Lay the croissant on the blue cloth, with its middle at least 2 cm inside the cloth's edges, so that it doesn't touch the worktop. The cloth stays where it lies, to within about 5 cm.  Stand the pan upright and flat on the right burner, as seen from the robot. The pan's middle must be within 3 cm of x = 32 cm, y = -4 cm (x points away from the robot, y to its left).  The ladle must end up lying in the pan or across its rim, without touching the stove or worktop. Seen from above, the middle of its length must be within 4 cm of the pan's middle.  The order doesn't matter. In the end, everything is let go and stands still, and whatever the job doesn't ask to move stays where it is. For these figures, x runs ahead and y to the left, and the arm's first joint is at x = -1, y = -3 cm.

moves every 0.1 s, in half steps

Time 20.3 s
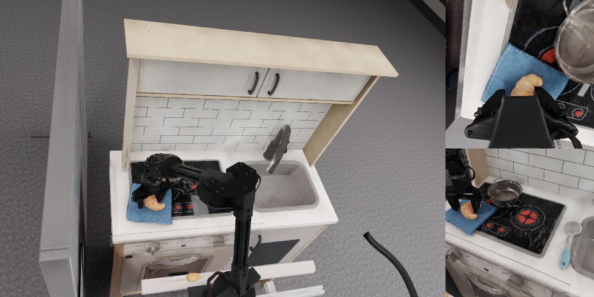C547 R503706376500600498413500451043

R497504497
hold
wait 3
R500482503
R500462503
R502454517500500500489
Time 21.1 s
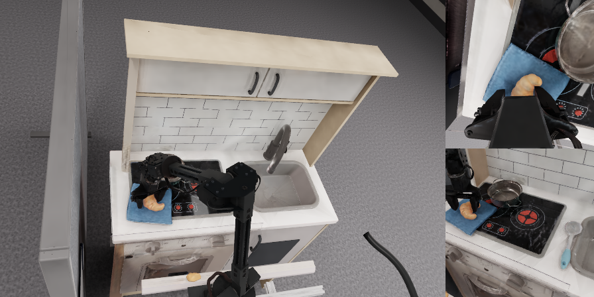C547 R502704376501600498413500450041

R501452531502500501489
R505462545502498501493
R510474554
R513482573500502500500
R516492582498500499500
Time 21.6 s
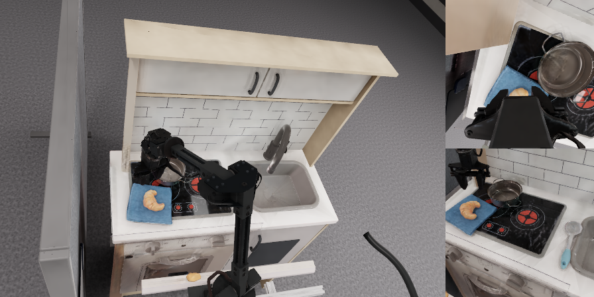C547 R500695389499600501416499446033

R518506571
R517514555
R516512528
R511506509
R507500501
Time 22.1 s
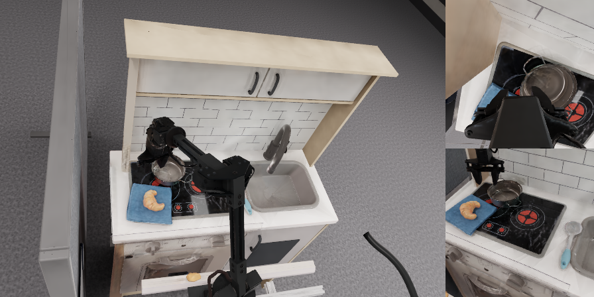C547 R502697398499600501415500447033

R504498501
R506498499
R506498499
R506498502
R504498501
hold
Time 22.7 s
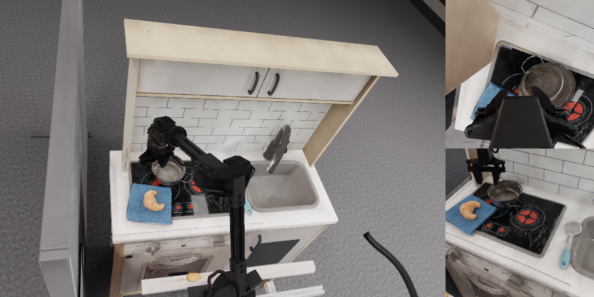C547 R503697398500600500415500447033

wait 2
R495524493
R489548488
R492556488
R496556489
R495534493500500500468
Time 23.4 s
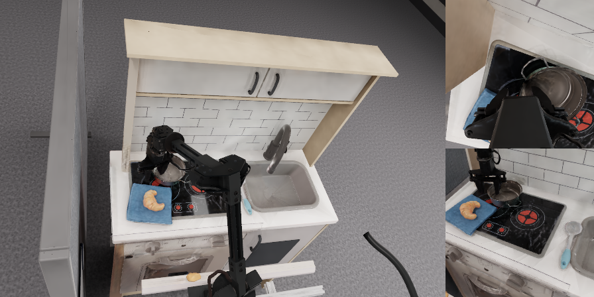C547 R503705398500600500415500447026

R494514495500500500468
R493504497500500500482
R493504497500500500494
R494504495500500500494
R494504495500500500494
R498486496
R503468497
R511458496
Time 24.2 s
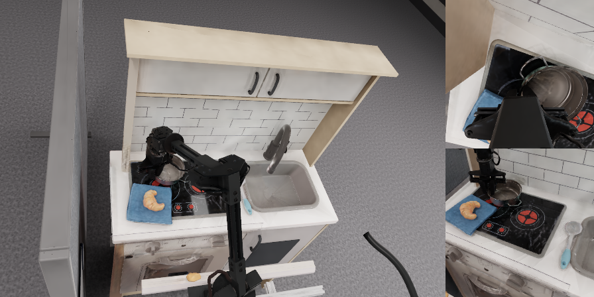C547 R503705398500600500415500447007

R521456496
R516466500
R509480502
R507490501
R506492502
R506492502
R506492502
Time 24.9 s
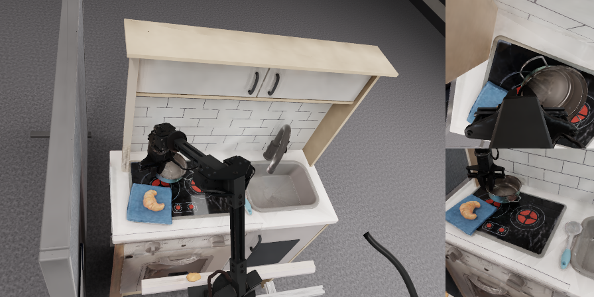C547 R504701397500600500415500447007

R506494502
R504496501
hold
hold
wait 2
R524500499500504500494
